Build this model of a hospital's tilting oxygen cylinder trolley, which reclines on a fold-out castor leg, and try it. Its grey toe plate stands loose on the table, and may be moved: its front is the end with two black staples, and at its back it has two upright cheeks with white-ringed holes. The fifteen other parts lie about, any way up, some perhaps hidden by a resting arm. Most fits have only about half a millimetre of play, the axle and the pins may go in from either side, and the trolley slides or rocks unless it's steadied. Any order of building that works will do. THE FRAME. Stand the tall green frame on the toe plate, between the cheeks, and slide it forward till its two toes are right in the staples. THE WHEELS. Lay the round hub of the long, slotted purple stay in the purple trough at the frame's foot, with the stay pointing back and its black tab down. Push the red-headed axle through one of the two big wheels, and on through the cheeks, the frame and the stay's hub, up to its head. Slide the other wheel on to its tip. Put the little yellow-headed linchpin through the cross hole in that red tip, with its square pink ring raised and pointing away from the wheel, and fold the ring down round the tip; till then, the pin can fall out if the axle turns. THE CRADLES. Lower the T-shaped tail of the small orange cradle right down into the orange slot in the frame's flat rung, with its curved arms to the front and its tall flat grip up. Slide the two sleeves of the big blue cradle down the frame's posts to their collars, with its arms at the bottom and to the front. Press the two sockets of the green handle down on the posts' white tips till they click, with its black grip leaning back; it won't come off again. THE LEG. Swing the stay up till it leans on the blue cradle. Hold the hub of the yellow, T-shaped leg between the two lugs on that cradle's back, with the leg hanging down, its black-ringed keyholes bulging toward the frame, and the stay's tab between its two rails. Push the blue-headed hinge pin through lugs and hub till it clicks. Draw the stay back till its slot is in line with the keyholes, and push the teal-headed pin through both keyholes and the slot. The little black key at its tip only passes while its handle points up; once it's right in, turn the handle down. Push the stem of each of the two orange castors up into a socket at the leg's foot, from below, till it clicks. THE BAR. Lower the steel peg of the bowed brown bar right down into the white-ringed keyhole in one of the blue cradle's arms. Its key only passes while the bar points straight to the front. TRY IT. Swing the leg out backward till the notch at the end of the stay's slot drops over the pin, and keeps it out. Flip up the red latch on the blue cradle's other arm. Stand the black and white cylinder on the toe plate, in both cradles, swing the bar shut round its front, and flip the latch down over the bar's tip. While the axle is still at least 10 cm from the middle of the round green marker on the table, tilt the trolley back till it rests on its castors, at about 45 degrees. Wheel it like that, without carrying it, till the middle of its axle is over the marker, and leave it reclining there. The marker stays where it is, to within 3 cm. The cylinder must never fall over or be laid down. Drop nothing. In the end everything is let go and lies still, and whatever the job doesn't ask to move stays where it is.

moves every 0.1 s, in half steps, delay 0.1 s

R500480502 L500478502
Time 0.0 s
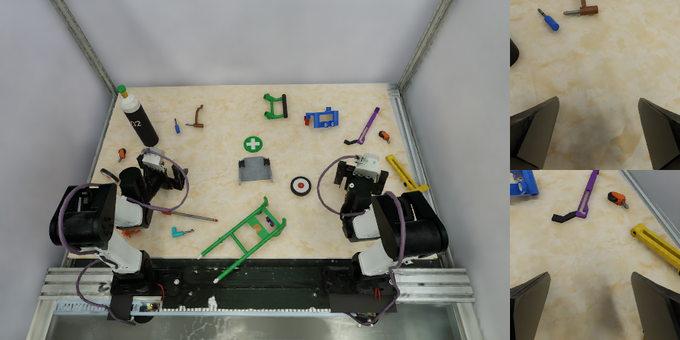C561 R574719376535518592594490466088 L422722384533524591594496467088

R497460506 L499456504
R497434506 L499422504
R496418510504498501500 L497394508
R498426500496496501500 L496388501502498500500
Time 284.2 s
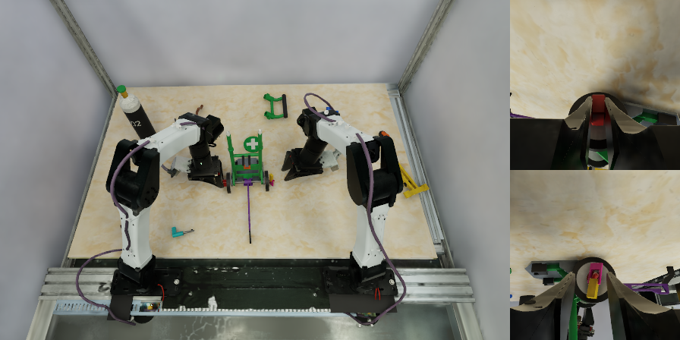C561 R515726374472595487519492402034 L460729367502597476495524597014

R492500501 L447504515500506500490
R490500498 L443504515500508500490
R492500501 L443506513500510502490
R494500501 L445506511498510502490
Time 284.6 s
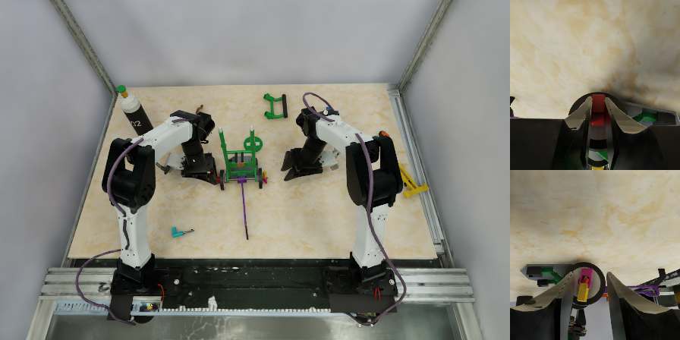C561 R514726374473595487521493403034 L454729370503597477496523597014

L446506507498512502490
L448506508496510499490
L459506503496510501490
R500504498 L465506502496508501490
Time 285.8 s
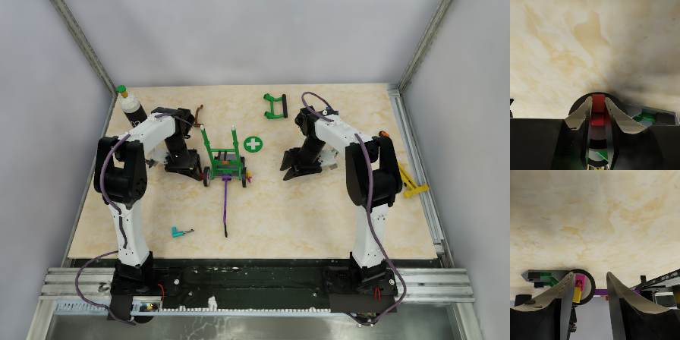C561 R514726374473595487522493403034 L441730374502598479504521598014

L486502500
L488502498
L488502498
L488502498
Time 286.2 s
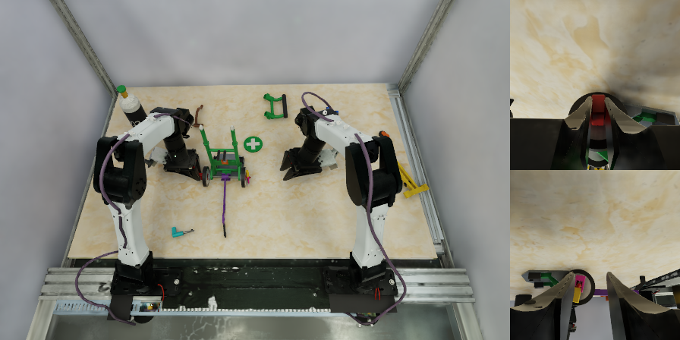C561 R514726374473595487522493403034 L440730374502598479504521598014

L490502498
L492502497
L495502495
L497502495
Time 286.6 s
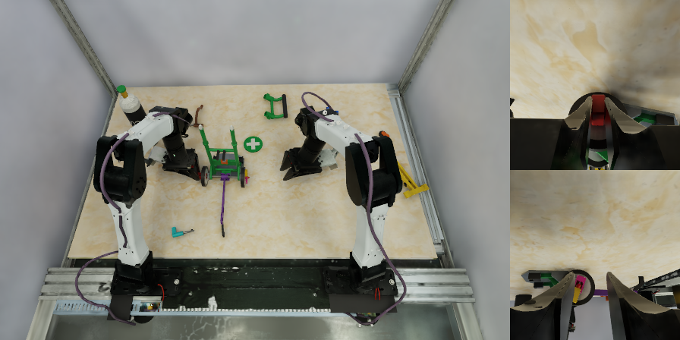C561 R514726374473595487522493403034 L439730375502597478505522597014

L497502495
L497502495
L497502495
L499502496
L499502496
L499502496
L498502498
L498502498
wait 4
L502502500
L502502500500500500514
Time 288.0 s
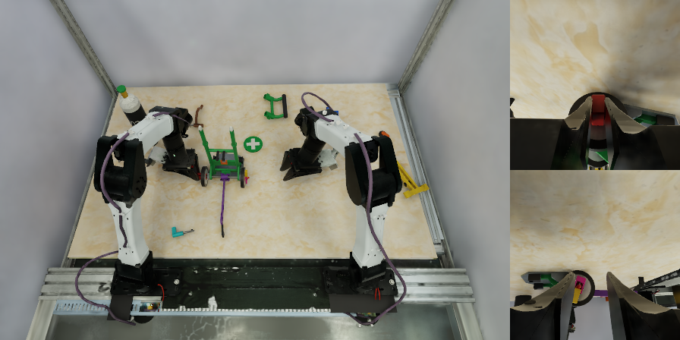C561 R514726374473595487522493403034 L439730375502597477505523597014

L502502500500500500507
L502500500502500500506
L503502505
L503502507
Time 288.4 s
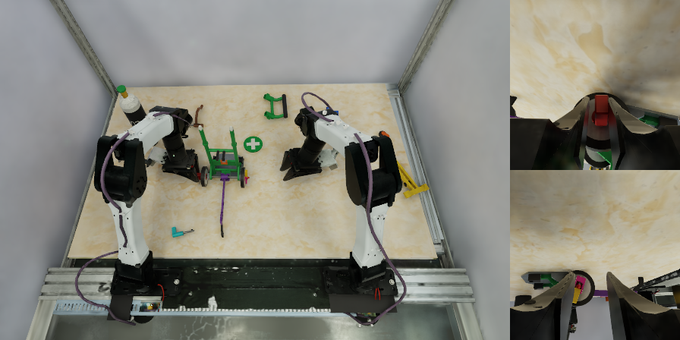C561 R514726374473595487522493403034 L439730374501597475505525597021

L503502507
L503502507
L494496509506502499500
L484490510507502497500
L468486509510504500500
L452480508514506500500
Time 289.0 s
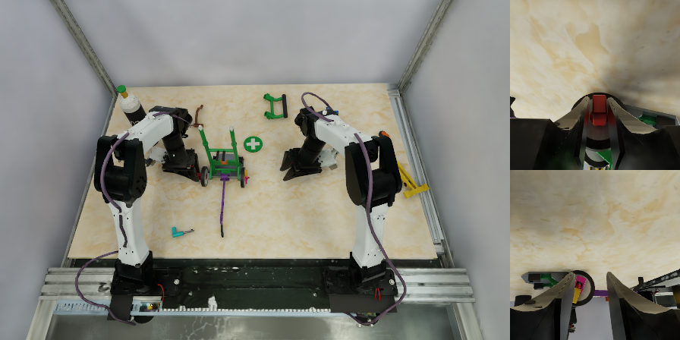C561 R514726374473595487522493403034 L438730374502597476505524597021

L433468499521508506500
L420454491527510511500
L436454495525510510500
L432454493526510514519
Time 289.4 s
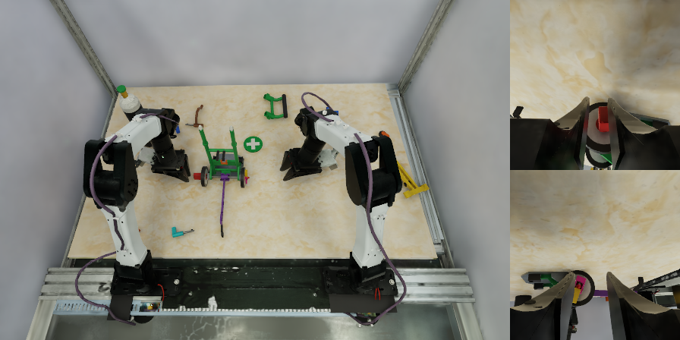C561 R514726374473595487522493403034 L430727373500598482505518598021

L429462488526512516519
L417464474523512520514
L410458471525510522500
L407456472526510525500
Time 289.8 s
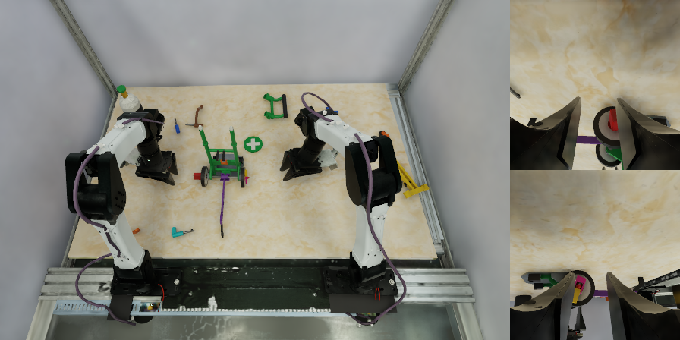C561 R514726374473595487522493403034 L418721369493599493507508599039

L408462466526510527500
L433474477519510521500
L441474468514510523500
L446474459512512524500
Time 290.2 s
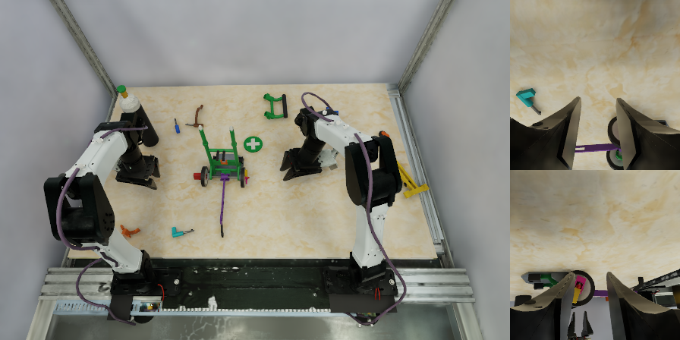C561 R514726374473595487522493403034 L409716364485599501508500600039

L440472437510510526500
L449474453511508522500
L449474451509508522500
L453480441504510523500
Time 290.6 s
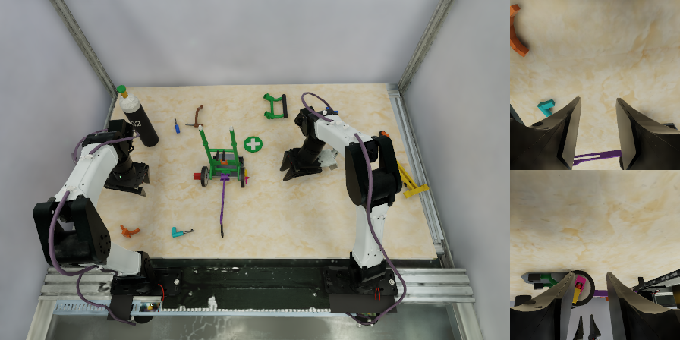C561 R514726374473595487522493403034 L403712357477597507511496599039

L449484418500508526500
L458484438502508523500
L458486436500508524500
L457494428498506526500
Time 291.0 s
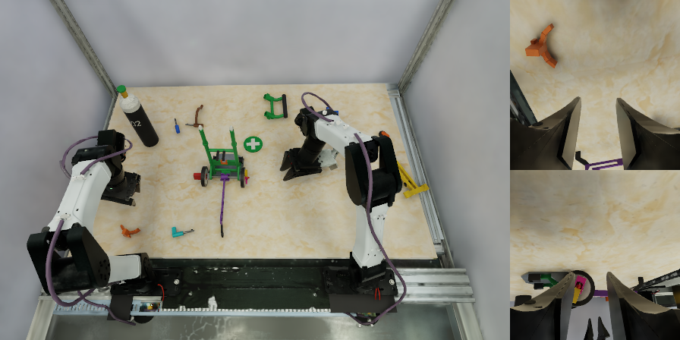C561 R514726374473595487522493403034 L397709346469594511514494599039

L452498413495506528500
L461494433498504524500
L462496439496504524500
L466506446492504521500
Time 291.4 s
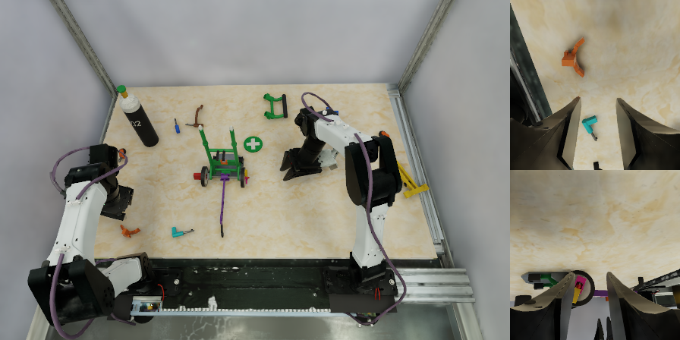C561 R514726374473595487522493403034 L393708336461591512516494598039

L467514440490502521500
L469508444492502521500
L474502461495502517500
L478512476496502513500
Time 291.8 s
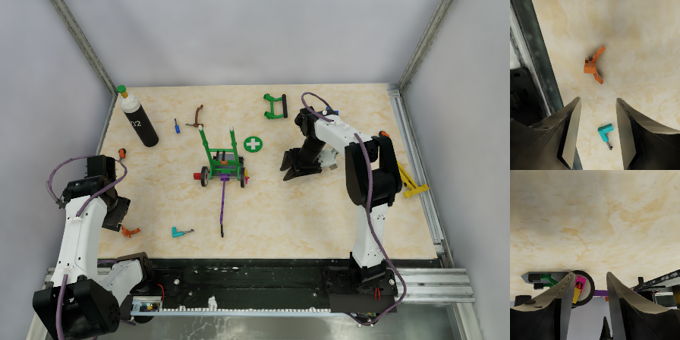C561 R514726374473595487522493403034 L391709329455589511517497599039

L482520487494500511500
L483526491494500509500
L484522501498500510500
L483520505503500509500
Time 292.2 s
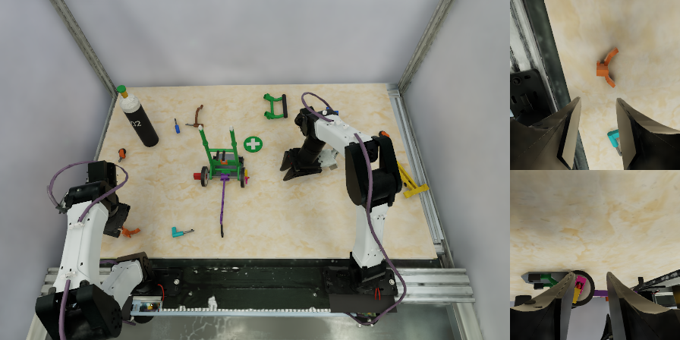C561 R514726374473595487522493403034 L390712326455589507517500599039

L483520507503500509500
L483518507503500509500
L484510510503500509500
L484506510503500509500
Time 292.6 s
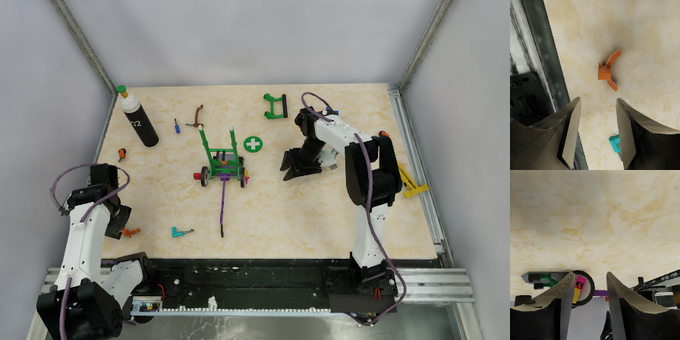C561 R514726374473595487522493403034 L390715326455589507517501599039

L485502508503500509500
L485502508503500509500
L485504506503500509500
L485504506503500509500
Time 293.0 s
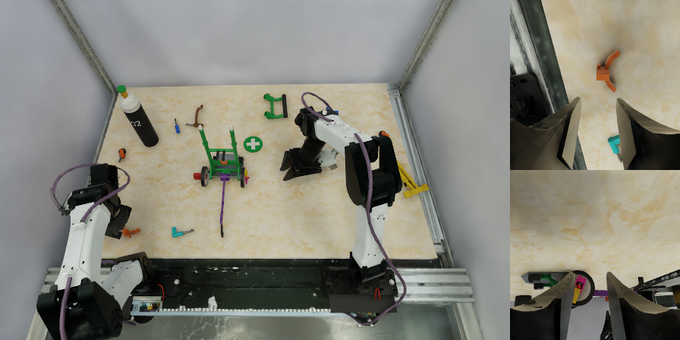C561 R514726374473595487522493403034 L390715326454588508517500599039

L487502504501500508500
L489498504
L493498503
hold
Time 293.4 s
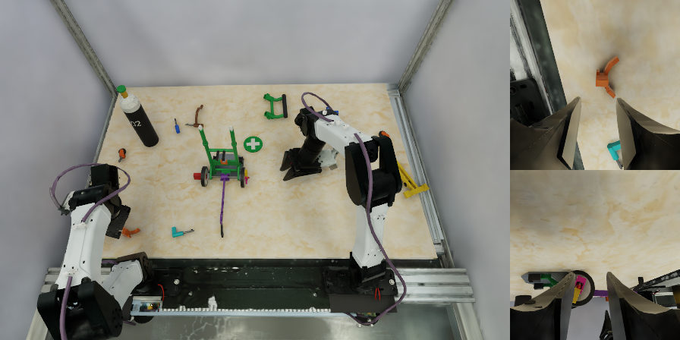C561 R514726374473595487522493403034 L388715327451587508516500599039

hold
hold
hold
L500520502500502498500
L499540506501504496500
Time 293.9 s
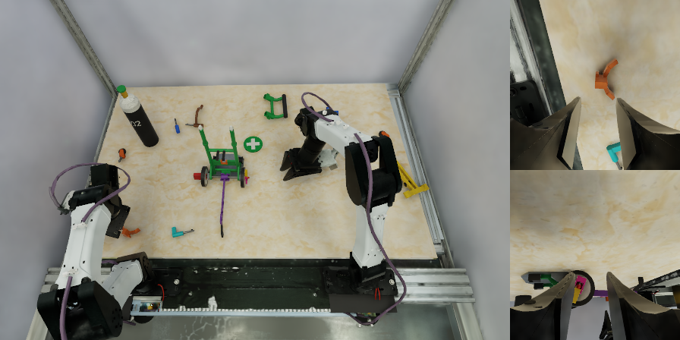C561 R514726374473595487522493403034 L388715327450586508517500599039

L497554508501506496500
L496552513503506494500
L499540520507506495500
L500532522509506495500
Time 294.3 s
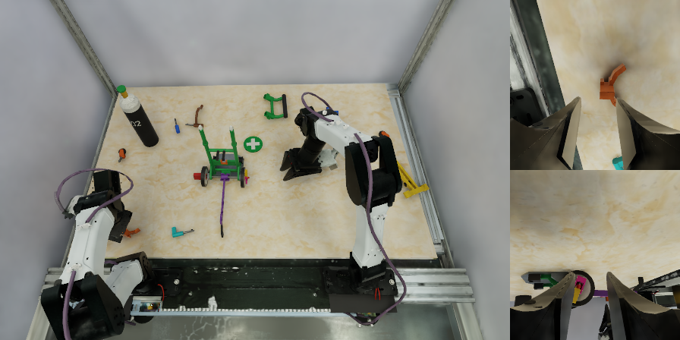C561 R514726374473595487522493403034 L386724326450587507518503598039

L505526521509504495500
L505524517509504495500
L506520515507502493500
L506520513505502493500
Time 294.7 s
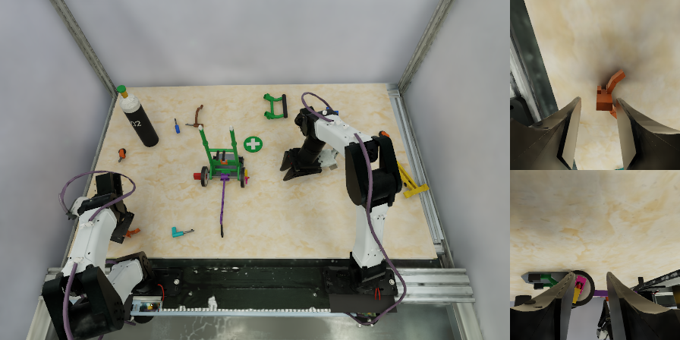C561 R514726374473595487522493403034 L386727327450586508519502598039

L506520511505502493500
L508520512505502495500
L509516510505502495500
L508508512505502495500
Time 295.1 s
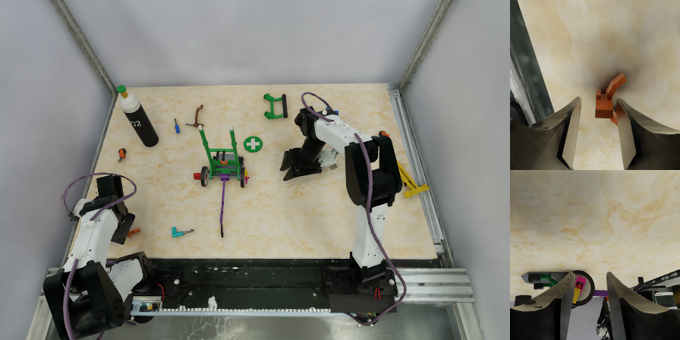C561 R514726374473595487522493403034 L385731327450587508519502598039

L508504512505502495500
L509502510505502495500
L509502508503502494500
L509504506503502494500
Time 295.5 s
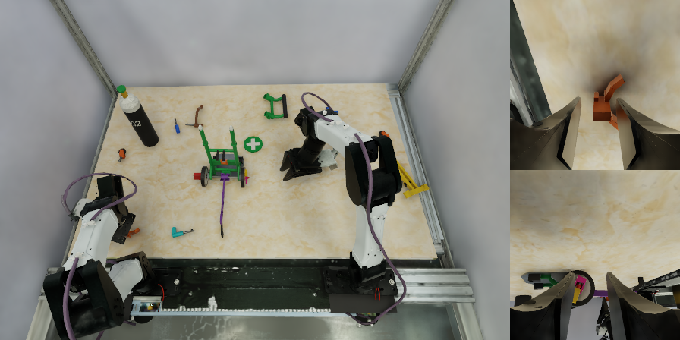C561 R514726374473595487522493403034 L385731328450586509519501598039

L510504504503502494500
L508502503
L506502503
hold
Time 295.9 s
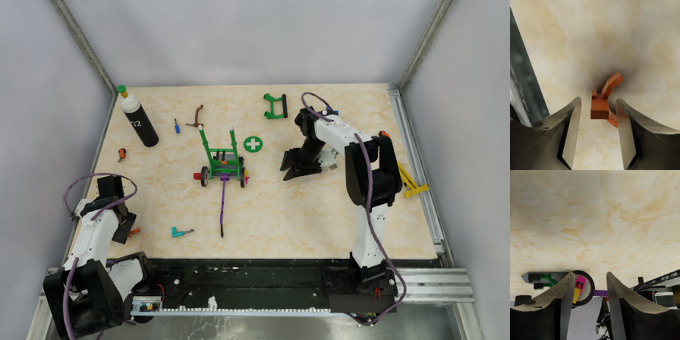C561 R514726374473595487522493403034 L386731328453587510520500598039

hold
hold
hold
L498498500500500500468
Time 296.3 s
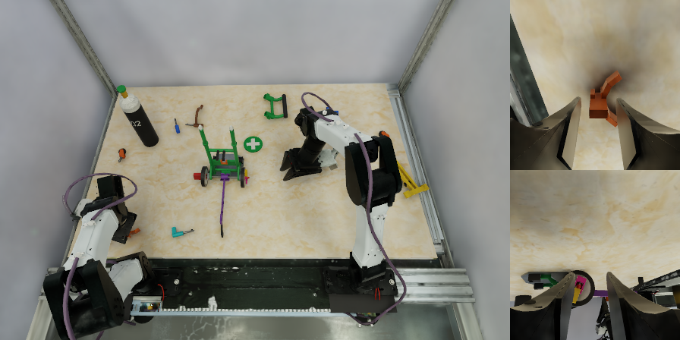C561 R514726374473595487522493403034 L387731328453588510520499598039

L498498500500500500468
L500498500500500500478
L498498500500500500491
L498498500500498500491
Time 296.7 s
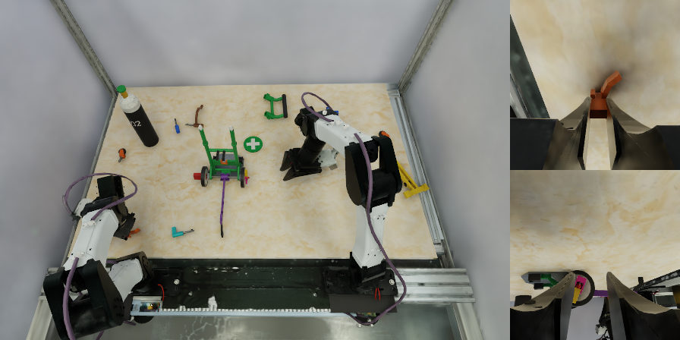C561 R514726374473595487522493403034 L387731328453588510520499598017

L498498500500498500491
L500486500
L500474498
L500462498
L500448502
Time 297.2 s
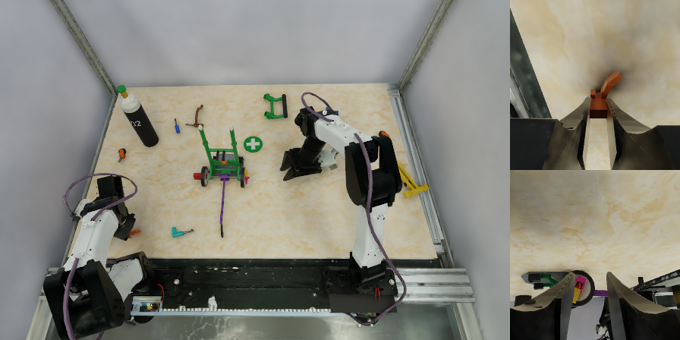C561 R514726374473595487522493403034 L387731328453588510520500598017

L499444504
L500446500
L501462494
L501474494
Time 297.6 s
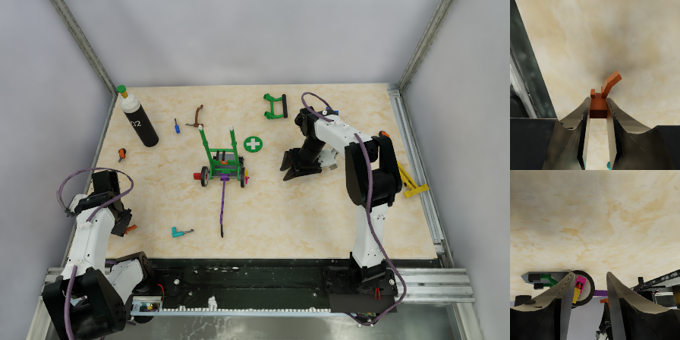C561 R514726374473595487522493403034 L386724329453587511520498598017

L501486494
L500488498
L500486502
L500486502
